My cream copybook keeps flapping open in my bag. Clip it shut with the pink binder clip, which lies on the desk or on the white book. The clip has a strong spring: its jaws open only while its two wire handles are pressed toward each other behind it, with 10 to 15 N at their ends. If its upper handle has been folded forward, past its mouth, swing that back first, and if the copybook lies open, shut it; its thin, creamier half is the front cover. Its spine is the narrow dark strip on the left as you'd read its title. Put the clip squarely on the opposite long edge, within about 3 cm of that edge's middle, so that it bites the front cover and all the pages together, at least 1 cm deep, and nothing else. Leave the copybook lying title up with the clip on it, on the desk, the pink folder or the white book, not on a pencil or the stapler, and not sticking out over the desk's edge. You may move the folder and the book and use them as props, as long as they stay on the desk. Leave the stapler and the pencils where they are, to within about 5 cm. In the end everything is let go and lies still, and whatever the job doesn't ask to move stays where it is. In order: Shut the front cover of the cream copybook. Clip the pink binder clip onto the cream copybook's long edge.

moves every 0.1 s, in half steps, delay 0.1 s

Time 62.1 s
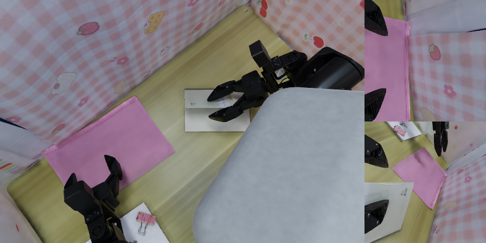C577 R521693303418552477501542591060e623647252 L436696268459557572587500550093e509647153

R503514482
R502510487
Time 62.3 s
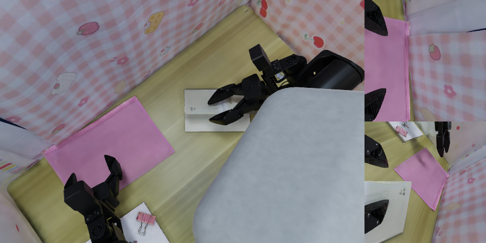C577 R521695301418552476501542591060e625646252 L436696268459557572587500550093e509647153

R502510487e515490503
R501510488e520488507
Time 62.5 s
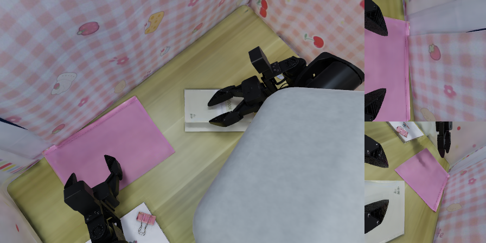C577 R521696300418552477501542591060e625645252 L436696268459557572587500550093e509647153

R504510488
R502508487
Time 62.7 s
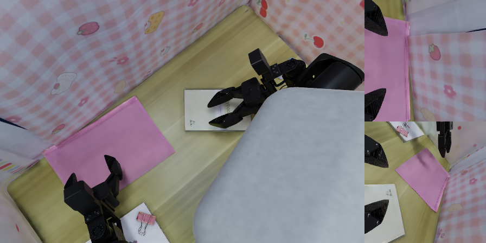C577 R521696300418552477501542591060e627644252 L436696268459557572587500550093e509647153

R501506491
R501502496
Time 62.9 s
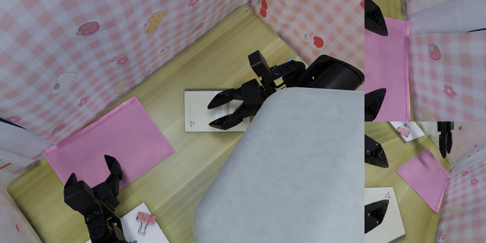C577 R521697299418552476500542591060e627644252 L436696268459557572587500550093e509647153

R503502500
hold
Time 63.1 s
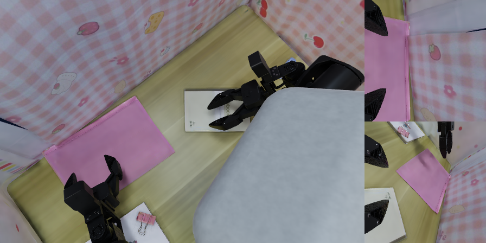C577 R521697298418552476500542591060e627644252 L436696268459557572587500550093e509647153

R487492474504488501483
R471484447508476503483
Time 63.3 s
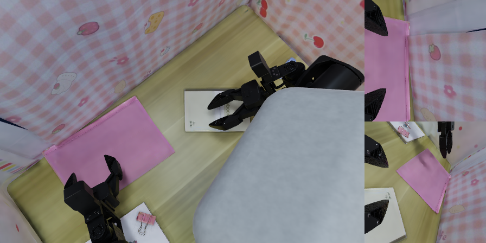C577 R521697298418552476499542591058e627644252 L436696268459557572587500550093e509647153

R468480448507476505487
R467482450508476503495
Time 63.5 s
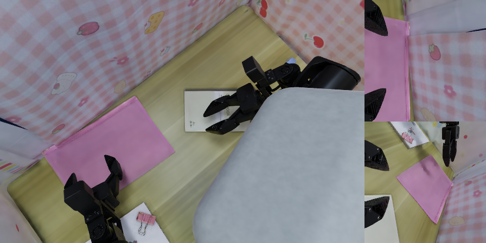C577 R518696292420552470491539592046e628644254 L436696268459557572587500550093e509647153

R465482443509472504500
R468482448507476505500
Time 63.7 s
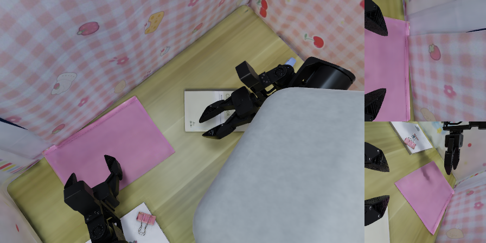C577 R515694288422552465483537592044e628644257 L436696268459557572587500550093e509647153

R469486451508478503500
R465486443509474504500
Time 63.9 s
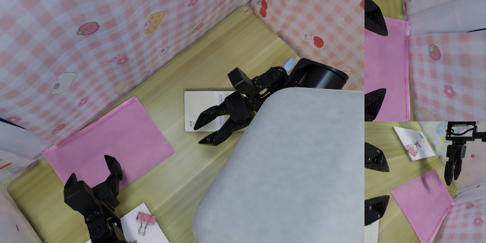C577 R512693283425552460476534591044e628644260 L436696268459557572587500550093e509647153

R467486450507476505500
R467490450507476505500
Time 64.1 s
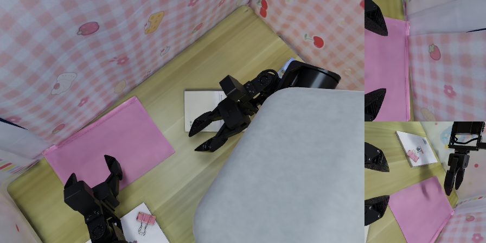C577 R509692277428553455467531589044e627645263 L436696268459557572587500550093e509647153

R465492443508472506500
R472492450505476506500
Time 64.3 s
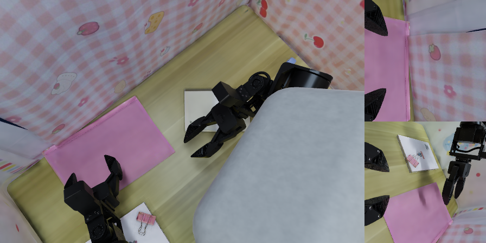C577 R505691272431553451459528587044e625646266 L436696268459557572587500550093e509647153

R470494452505476506500
R466498444508474506500
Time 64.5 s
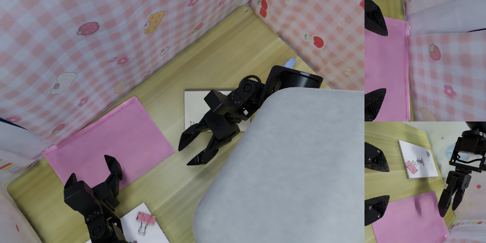C577 R503690267434552446451525584044e622648270 L436696268459557572587500550093e509647153

R470496452505478506500
R470498449504476505500
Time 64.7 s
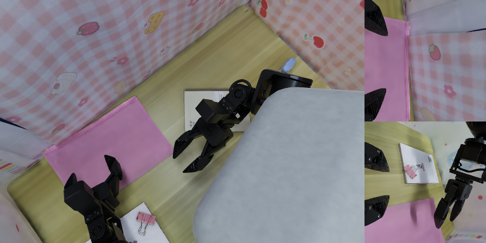C577 R499690262438552442444522580044e619649273 L436696268459557572587500550093e509647153

R465502446505472506500
R468498452504478508500
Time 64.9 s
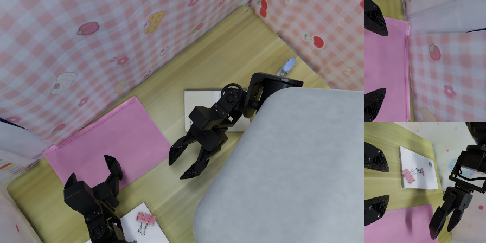C577 R496690257442552437437520575044e616651275 L436696268459557572587500550093e509647153

R469502454505478506500
R466506444505472506500
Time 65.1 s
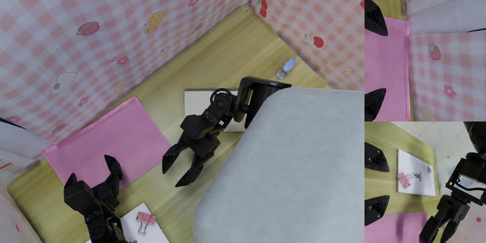C577 R493690252446552434431517570044e611652277 L436696268459557572587500550093e509647153

R470502452504476508500
R471508455504478508500
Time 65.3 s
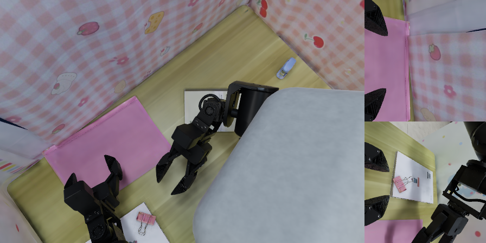C577 R490690246451552430424514564044e606653279 L436696268459557572587500550093e509647153

R468512445504474508500
R470508452503478507500
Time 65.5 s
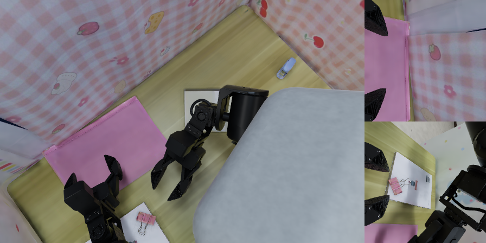C577 R487691242455551427419511557044e601654280 L436696268459557572587500550093e509647153

R471510455503478507500
R471514455503476507500
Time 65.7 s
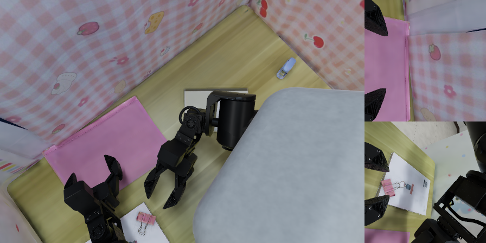C577 R484692237460551424414508551044e595655281 L436696268459557572587500550093e509647153

R472514453503478507500
R485510477502488504500
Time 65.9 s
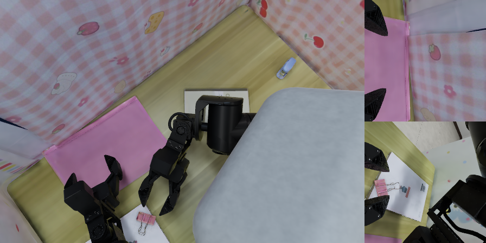C577 R481694232465550421410505544044e590656281 L436696268459557572587500550093e509647153

R490508480500490503500
R487508481500490503500e470496521
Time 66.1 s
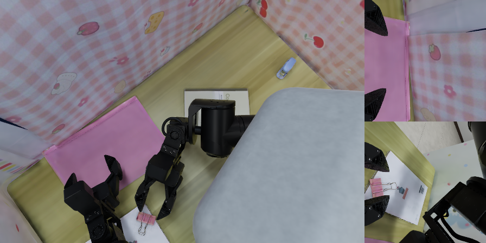C577 R480694229467550420408504540044e587656282 L436696268459557572587500550093e509647153

R485506477500488503500e467494523
R489506485502490504500
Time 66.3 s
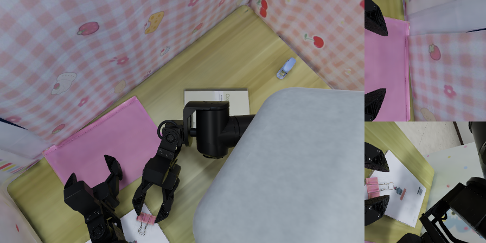C577 R478695227470550419407503537044e584656283 L436696268459557572587500550093e509647153

R492504484500492503500
R494504488
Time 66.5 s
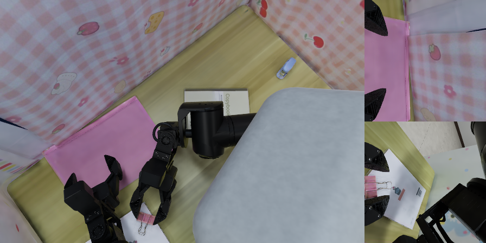C577 R477696225472550418406501534044e581655284 L436696268459557572587500550093e509647153

R494504491502496501500
R494504491502494501500e482492522
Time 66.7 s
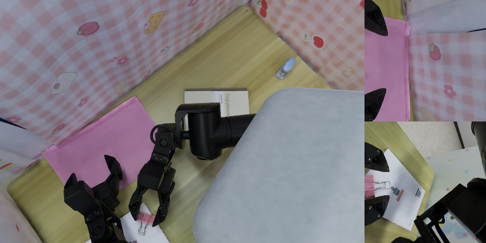C577 R477696224473550418405501532044e580655284 L436696268459557572587500550093e509647153

R494502491e481490526
R495504494502494501500
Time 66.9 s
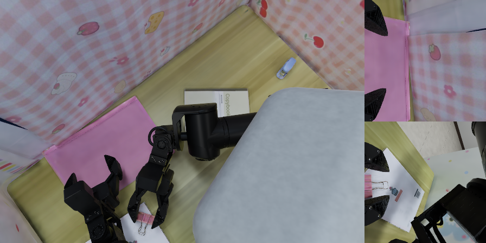C577 R476696223474550417405501531044e578655286 L436696268459557572587500550093e509647153

R499504494
hold
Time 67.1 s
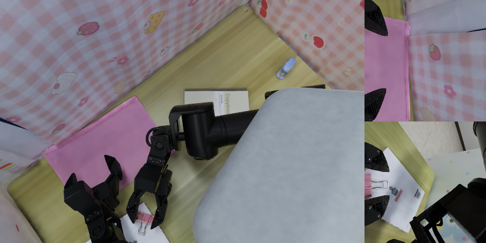C577 R475697223475550417404500529044e577654287 L436696268459557572587500550093e509647153

hold
hold
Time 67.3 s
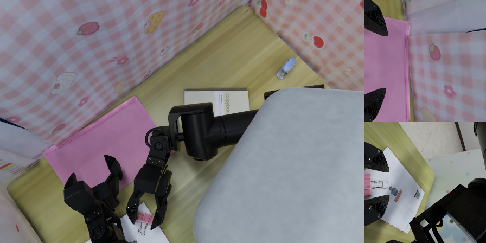C577 R475697222475550417404500529044e576654287 L436696268459557572587500550093e509647153

hold
R495518489
R491538479500496500500
R491544474 Le474494484
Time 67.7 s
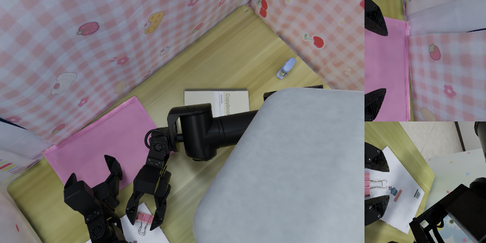C577 R475699221476550417404500528044e575654286 L436696268459557572587500550093e509647153

R491538479500496500500 Le468492480
R492528480e478494507
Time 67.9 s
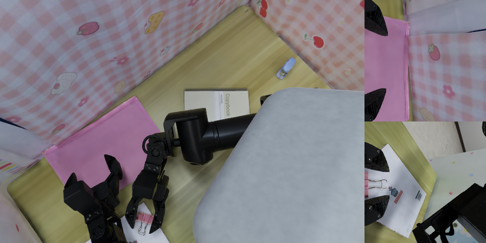C577 R474703218477550416404500526044e573654285 L436695268459556572587500550093e507647152

R493522483e481494509
R498510489503500500460
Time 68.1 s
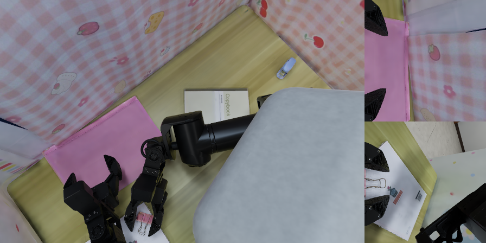C577 R473705216477549416403500526044e571654285 L436695268459557572587500550093e506647151

R501504496501500498460 Le479494488
R500500500500500500465 Le479494488
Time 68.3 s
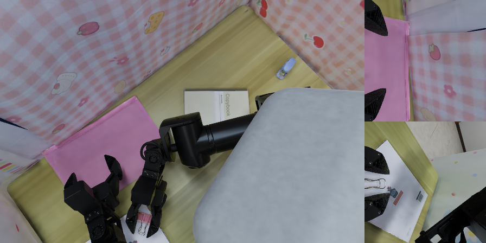C577 R473706215478550416403500526026e570653286 L436696268459557572587500550093e505647151

R500500500500500500483
R500502500500500500483
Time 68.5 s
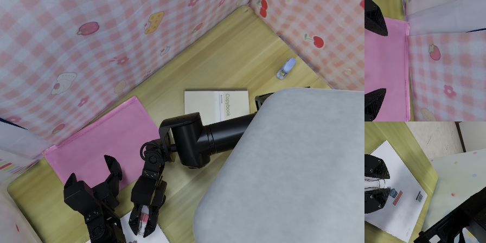C577 R473706215478550416403500526017e570653285 L436696268459557572587500550093e504646150

R499502502500500500483
R509480509 L520496510498516499500
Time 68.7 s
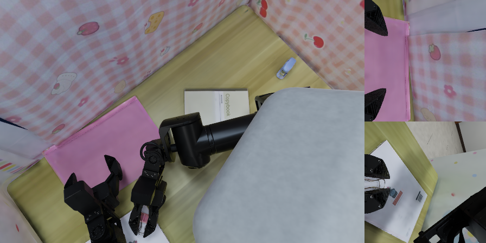C577 R473706215478550416403500526017e570653286 L436696268459557572587500550093e503646149

R517460517 L542494520496532499500
R528448530499496502490 L547490524494536501500
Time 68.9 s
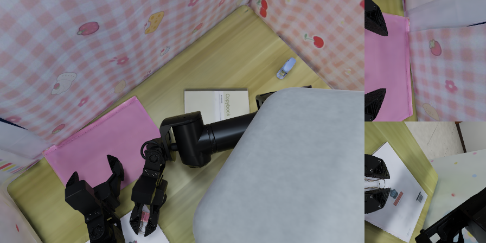C577 R474704217478550416403500526017e571653287 L439696269465558574590500543093e500646148

R538452537499494502490e530488544 L546488525496534502500
R526470533e522488538 L532490518499524502500
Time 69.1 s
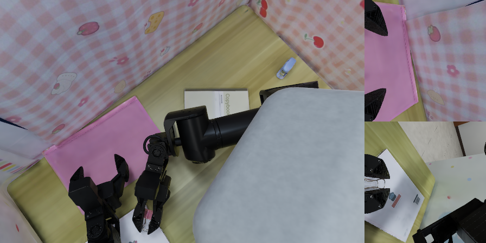C577 R478699219479550416403501524017e575653290 L444695271474559576595500532093e495644147

R530476534502494501490 L526494516497522500500
R544476539500492500490 L530494516497524500500
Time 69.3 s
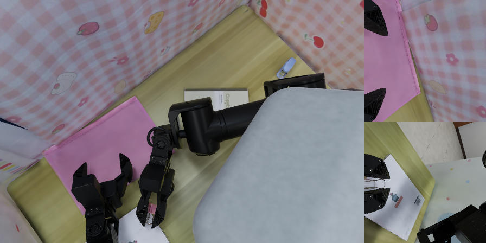C577 R480696223481550416403500523017e577651294 L447695273481560578597501524093e490644146

R547476551500494500490 L530492519497526500500
R549482552500494503490 L532496518497526500500
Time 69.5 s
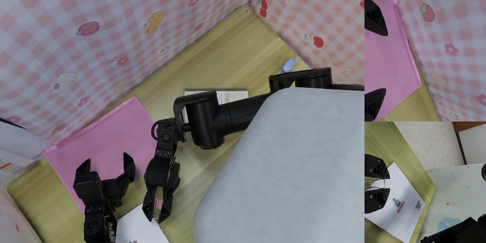C577 R485694227483550415402501520017e581650297 L451694274488561578599501515093e486643146

R552486552500494503490 L530496516498524503500
R554490551500494500490 L531498515496524502500
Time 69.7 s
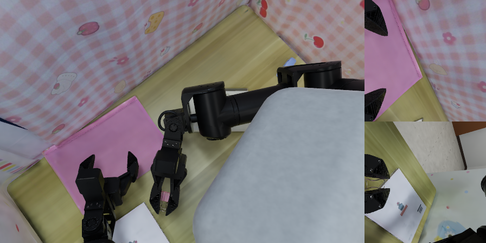C577 R491693232485550415402500518017e585649300 L454694276495561579600501506093e482642146

R536492533 L521498512499516502500
R537496531500496500490 L518498513499516502500
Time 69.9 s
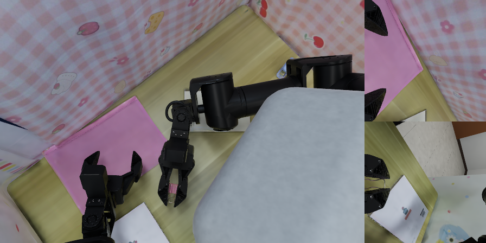C577 R495692237486550415401500516017e589647303 L457694277500562578600502499093e478642147

R550496536499492502490 L528500513497522500500
R558500549500492500490 L528498515496524502500
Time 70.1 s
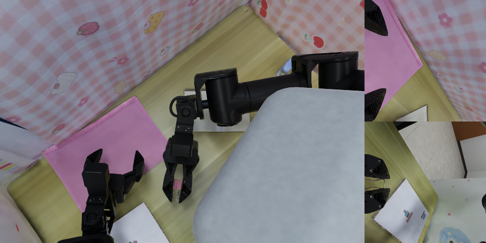C577 R499691240488550414401500514017e592646304 L460694278505563578600501492093e475641148

R539500535 L517500510498516503500
R537500534500496500490e529492501 L519500511499516502500
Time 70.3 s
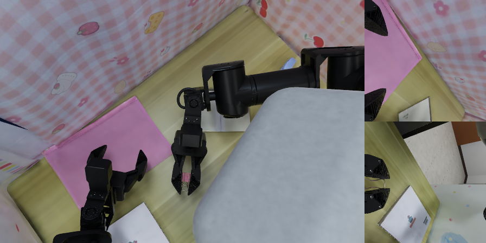C577 R505692245490550414401500511017e596644306 L462694279511564576599502485093e471641149

R549498538500492500490e535490503 L527502514497522500500
R557502548500494500490 L527500517498524503500
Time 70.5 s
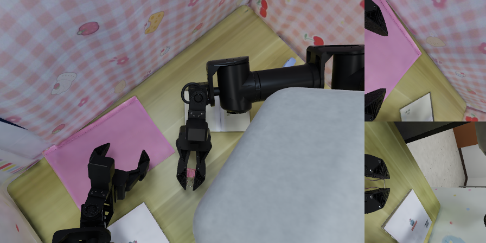C577 R509691248492550414400500509017e598643307 L465694280516564575598502479093e468641150

R538502532 L516500512499516504500
R540506533498496499490 L521502512498518503500
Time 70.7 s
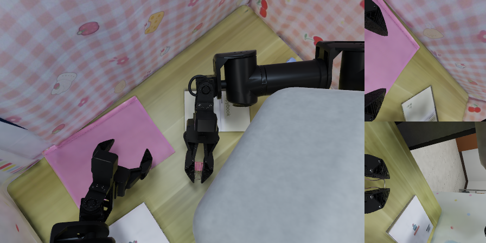C577 R514691252494550414400500507017e602641308 L468694282520565573596502471093e465640153

R549506538498492499490 L530504514496522502500
R557512551501494498490 L530502516498526503500
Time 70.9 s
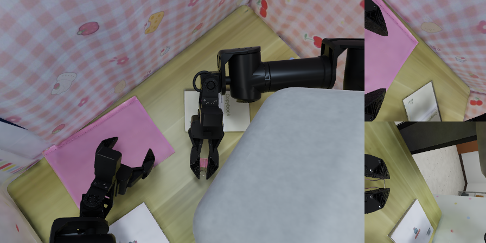C577 R518692255496550413400500504017e604640309 L471695283525566571594503465093e462640155

R555514547500494500490 L533504516498526503500
R555520547500494500490 L532506518498526503500
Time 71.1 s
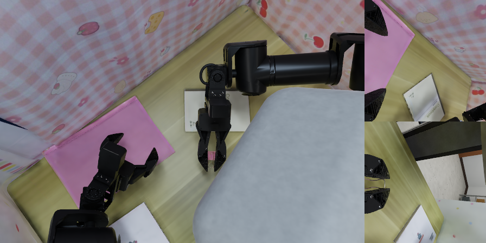C577 R524693260498550413400500502017e607638310 L474695284531567568590503456093e459640158

R549520542 L532504518498526503500
R527512524 L535508520498530503500
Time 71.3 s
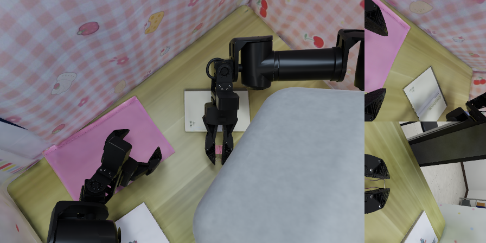C577 R529695265500550413400499500017e608636311 L478696286537567564585503448093e456640162

R508504506e500486514 L544510524499536504500
Re496486517 L549512525498538506500
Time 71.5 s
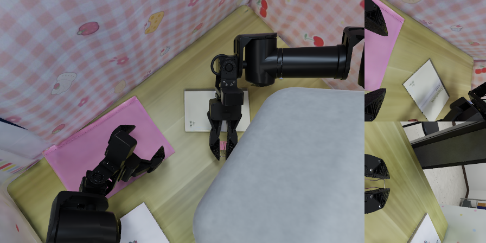C577 R531696267500550413400500500017e610635312 L482697287543568559579504438093e453640166

L550512526498538506500
L549512528499538504500
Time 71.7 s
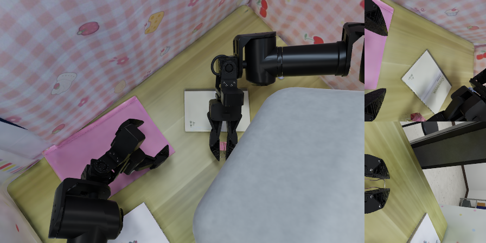C577 R531696267500550413400500500017e609634313 L487698290549570552569504428093e451641172

L550516526499538504500
L550518526498538506500
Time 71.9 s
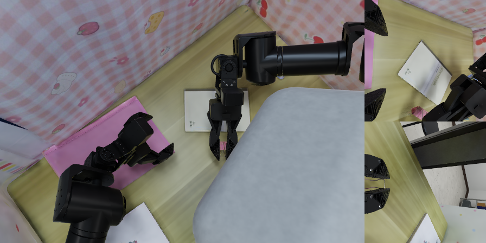C577 R531696267500550413400500500017e609634313 L492700292555571544559505419093e449641179

L550518526498538506500
Re495490514 L549518528499538504500
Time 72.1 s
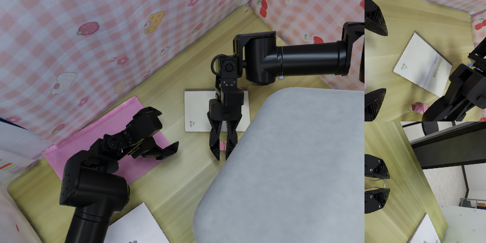C577 R531696267500550413400500500017e609634313 L497702294559572536547505412093e449642187

Re494488515 L547520526499538504500
R502500504 L543522526501534506500
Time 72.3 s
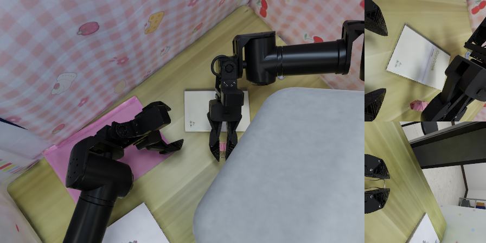C577 R531696266500550413400500500017e609633314 L503704296562573527534506406093e449642194

L535518523501528506500
L530516516499522504500
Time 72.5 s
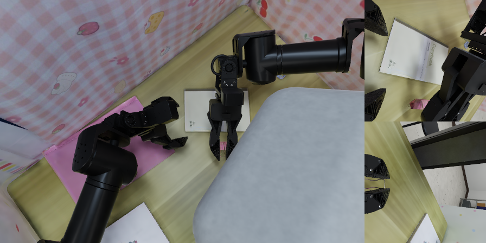C577 R531696267500550413400500500017e609633315 L507706298564574520523506403093e450642201

L516508512500512503500
L513506509502510501500
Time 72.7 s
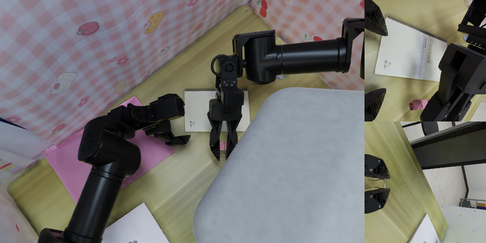C577 R532696267500550413400500500017e609633315 L510707299564575515516506401093e452642206

L511506508500512503500
L513506509499512502500
